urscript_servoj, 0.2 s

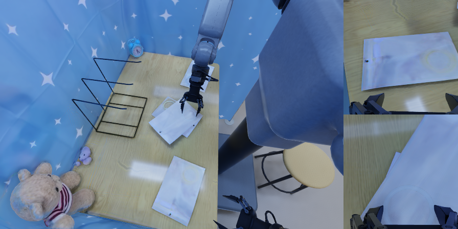R joints 29 31 -111 123 53 -25 -4, 265 -107 53, 5 43 -90, 99 -13 -1, 75. L joints 148 -69 -59 -129 -16 1 22, 117 300 103, 65 -26 -71, -37 -93 0, 89. Camera 289 319 764, 8 -49 -87, -99 -16 0
servoj([0.5099, 0.5369, -1.9350, 2.1485, 0.9257, -0.4313, -0.0746]) # right
rq_move(42) # right
servoj([2.5803, -1.2094, -1.0321, -2.2538, -0.2811, 0.0113, 0.3819]) # left
rq_move(0) # left

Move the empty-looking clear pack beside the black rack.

servoj([0.4649, 0.7191, -1.8266, 2.0430, 1.0297, -0.4411, -0.0753]) # right
rq_move(60) # right
